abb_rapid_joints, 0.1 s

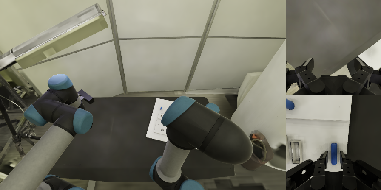R joints -226 -83 135 -143 -90 -30, 371 -437 38, 0 0 -100, -27 -96 0, 26. L joints -204 -117 115 -90 -90 17, 331 247 320, 2 -2 -100, -66 -75 0, 85. Camera -113 -48 970, 69 -2 -72, -5 -100 -2
T_ROB_R: MoveAbsJ [-225.7,-83.0,135.3,-142.6,-90.0,-30.0], vmax, fine, tool0;
T_ROB_R: g_MoveTo 26.0;
T_ROB_L: MoveAbsJ [-204.1,-117.2,115.2,-89.5,-90.4,17.5], vmax, fine, tool0;
T_ROB_L: g_MoveTo 85.0;

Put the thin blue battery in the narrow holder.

T_ROB_R: MoveAbsJ [-225.8,-82.1,135.5,-143.7,-90.0,-30.1], vmax, fine, tool0;
